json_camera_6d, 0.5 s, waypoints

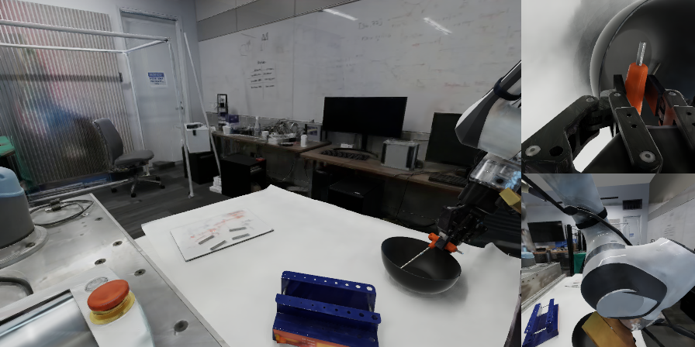R 452 177 627, -46 87 20, -87 -39 -30, 26. Camera 472, -2 -95 -32
{"arm": {"position": [0.452, 0.177, 0.627], "rotation": [0.179, 0.310, -0.934, -0.871, -0.392, -0.297], "gripper": 0.026}}

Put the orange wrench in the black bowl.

{"arm": {"position": [0.457, 0.137, 0.618], "rotation": [0.137, 0.312, -0.940, -0.904, -0.348, -0.247], "gripper": 0.042}}
